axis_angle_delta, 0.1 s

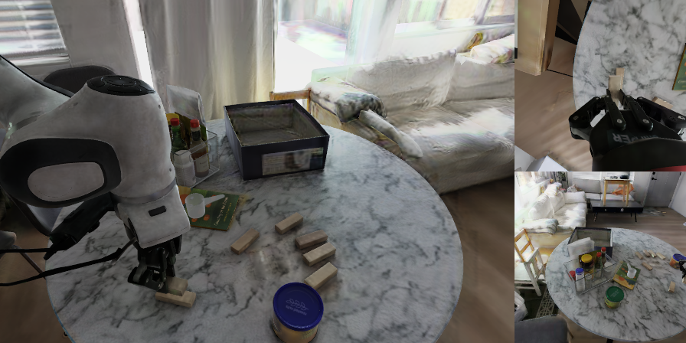R 416 -206 104, -2 2 -100, 94 35 -1, 24. Camera 222 -531 569, 68 47 -57, 57 -82 0

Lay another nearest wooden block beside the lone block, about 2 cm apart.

position: -1.2 0.0 -3.2; rotation: -0.54 -0.84 0.04 1.3; gripper: 0.0
